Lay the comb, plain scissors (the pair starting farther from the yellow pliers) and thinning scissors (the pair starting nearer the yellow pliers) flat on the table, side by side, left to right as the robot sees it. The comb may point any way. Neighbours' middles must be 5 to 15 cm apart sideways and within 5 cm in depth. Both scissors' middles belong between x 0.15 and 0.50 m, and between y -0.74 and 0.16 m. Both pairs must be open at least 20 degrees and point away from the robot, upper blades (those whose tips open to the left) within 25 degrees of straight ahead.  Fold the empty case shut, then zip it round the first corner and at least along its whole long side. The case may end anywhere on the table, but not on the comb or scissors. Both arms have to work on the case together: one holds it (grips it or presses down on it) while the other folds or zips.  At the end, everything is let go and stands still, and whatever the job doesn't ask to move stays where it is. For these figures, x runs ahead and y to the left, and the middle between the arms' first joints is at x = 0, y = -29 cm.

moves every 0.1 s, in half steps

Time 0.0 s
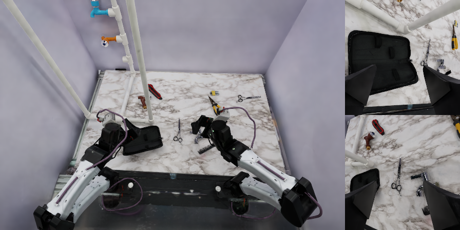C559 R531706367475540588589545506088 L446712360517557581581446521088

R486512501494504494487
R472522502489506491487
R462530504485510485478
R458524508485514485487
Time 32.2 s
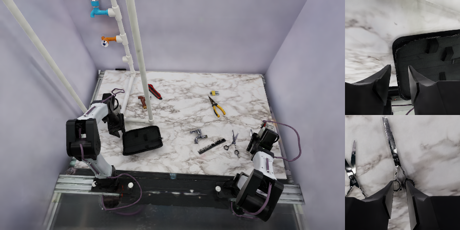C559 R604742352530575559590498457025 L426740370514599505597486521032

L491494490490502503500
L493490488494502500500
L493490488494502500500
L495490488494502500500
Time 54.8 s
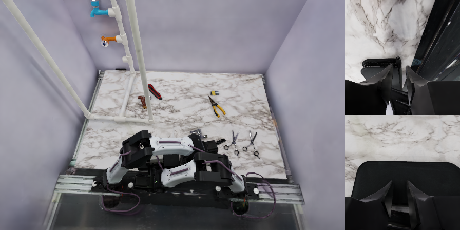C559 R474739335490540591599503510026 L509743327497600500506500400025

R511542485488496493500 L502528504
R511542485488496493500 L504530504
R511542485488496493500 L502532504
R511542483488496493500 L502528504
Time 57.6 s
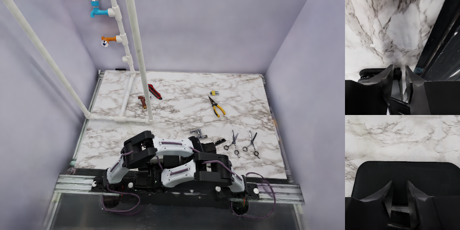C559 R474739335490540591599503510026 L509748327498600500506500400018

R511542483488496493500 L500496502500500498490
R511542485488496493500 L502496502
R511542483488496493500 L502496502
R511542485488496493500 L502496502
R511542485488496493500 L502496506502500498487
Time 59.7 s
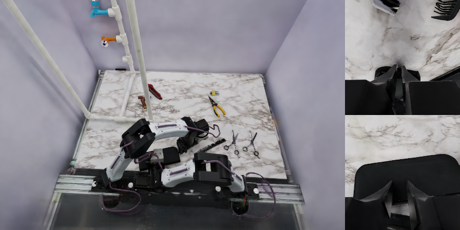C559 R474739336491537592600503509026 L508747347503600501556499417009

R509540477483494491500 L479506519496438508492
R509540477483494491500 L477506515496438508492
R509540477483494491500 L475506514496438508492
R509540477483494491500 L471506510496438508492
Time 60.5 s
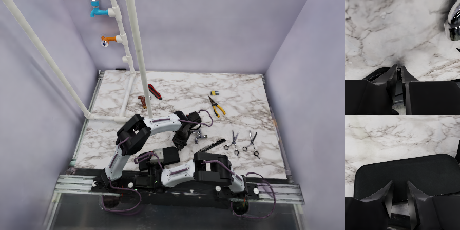C559 R474739335490537592600504509026 L506748353507600502591495459009

R511540477483494491500 L438502498493436514492
R513540479485494489500 L433502492493436514492
R515540479485494487500 L427504486491436517492
R517540479485494487500 L411504481497442516492
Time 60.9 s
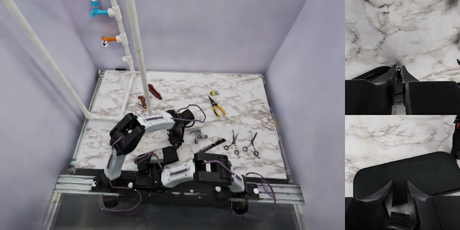C559 R473739335489538592599506509026 L503747355509600504598492482009

R519542481485494485500 L397504478499446518492
R521542485485494485500 L390504472503460520492
R525542486485496483500 L390506468503474522492
R529542488487496481500 L392508464503486522492
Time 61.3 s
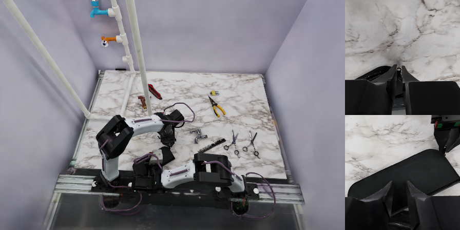C559 R471739334487539591599510510025 L492746357509598515599490503009

R533542490487496479500 L388508463503492522492
R536544492489496477500 L383510461503496524492
R538544492489496477500 L386512463503498524492
R540544492488496475500 L388512463499500524492
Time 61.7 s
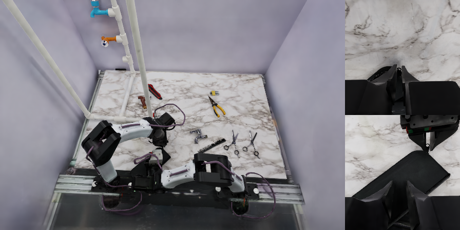C559 R470739333486539591599511510025 L482745357510596526599488507009

R540542492488496475500 L379516461496502528492
R540542494490496475500 L375518453488502529492
R540542494490496475500 L379516449483502525492
R538542494491496477500 L397512460485486519492
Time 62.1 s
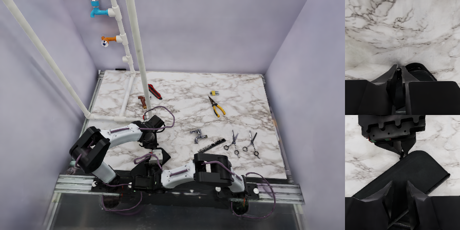C559 R470739334486539591599511510025 L468746353505597525599492509009

R538540494491496477500 L406508475489470517492
R538542492490496475500 L419506489493458516492
R538542492488496475500 L424506498497448518492
R537542490488496475500 L430504500499444518492
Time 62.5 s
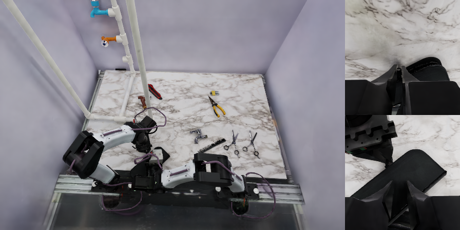C559 R471739334487538591599511510025 L461747349502598518596493526009

R535540490489496477500 L432504500501440520492
R535540490489496477500 L434504502503438520492
R535540490489496477500 L436502502505436522492
R535540490489496477500 L436502502505434522492
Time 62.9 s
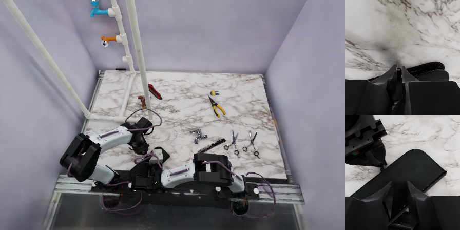C559 R471739334487538591599511510025 L457747347499599515587494550009

R535540490489496477500 L436502502505434524492
R535540490489496477500 L436502500503434524492
R535540490489496477500 L438502498504432526492
R535540490489496477500 L438502496504432526492
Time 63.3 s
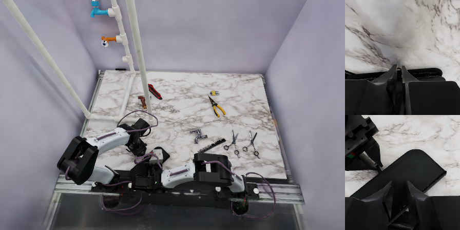C559 R471739334487538591599511510025 L454747345495599511570495571009

R535540490489496477500 L440502494506432526492
R535540490489496477500 L441502491504432526492
R535540490489496477500 L441502487504432526492
R535540490489496477500 L445502487502438526492
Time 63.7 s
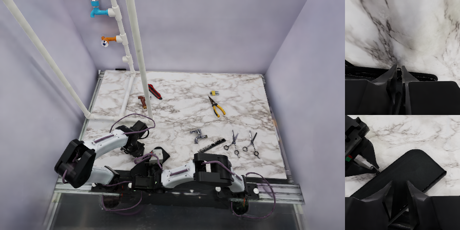C559 R471739334487538591599511510025 L452747342491599508548497588009

R535540490489496477500 L449502487503444524492
R535540490489496477500 L451502493503460524492
R535540490489496477500 L456502499503472524492
R535540490489496477500 L460502502503484524492
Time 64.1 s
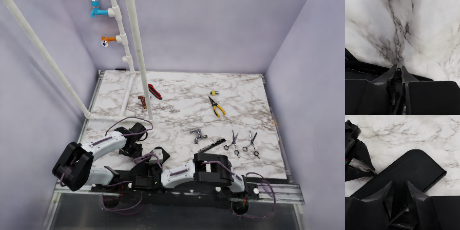C559 R471739334487538591599511510025 L450747340489599505533499595009

R535540490489496477500 L462502506503488524492
R532514492495498478500 L464500508503490524518
R528488494499500482500 L464496508505492522518
R529472474499500484506 L464480508505492524516
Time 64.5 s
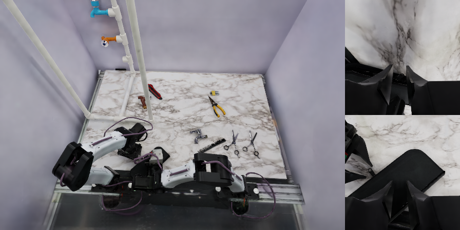C559 R471739334487539591599510510025 L448747341485599506530499595024

R527458454501500486506 L478464503501496516500
R520448435500500492514 L490448503501496510511
R508438427502500502510 L496442504500498508511
R494432434503500510507 L496448498498498508508
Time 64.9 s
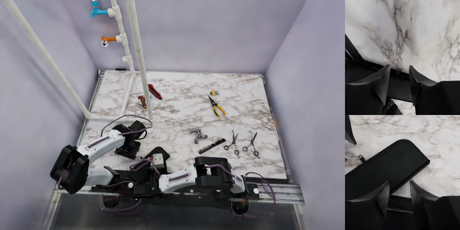C559 R477738327492542590599497510039 L446741342480598508528498596035

R490442459505502514500 L494466494496498508500
R490450471505504514510 L496472492494500506514
R488454473505504514510 L498474494496500506514
R482452469505502516507 L500470498498500506510
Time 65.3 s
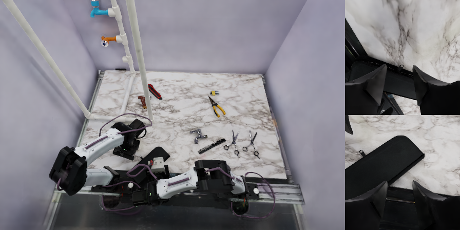C559 R479735322494542591600496508049 L445737342478597507527499596049

R478452467505500518500 L502470500
R478452471505498518500 L502474498
R479454475503498516500 L502476498
R479454477503498516500 L502476500
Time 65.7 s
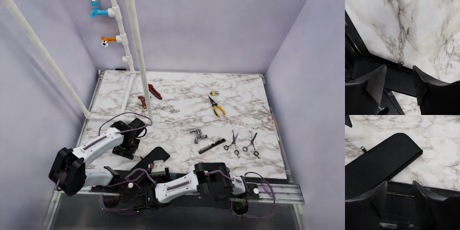C559 R479733318494542591600496508049 L445734341477597507527500596049

R474454473503498518500 L502476500
R475458477503498518500 L502480502
R475462481505498518500 L502484500
R475464487505498516500 L502488500
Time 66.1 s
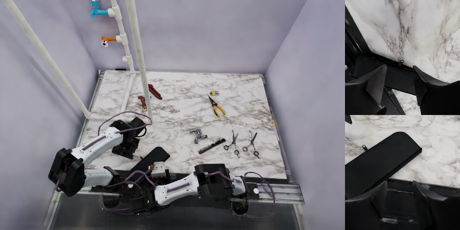C559 R480732316494542591600496508049 L445733341477597507527500596049

R473464490505498516500 L502490502
R471464490503498518500 L504490502
R469462490503498518500 L504490504
R473466492503496516500 L504492502
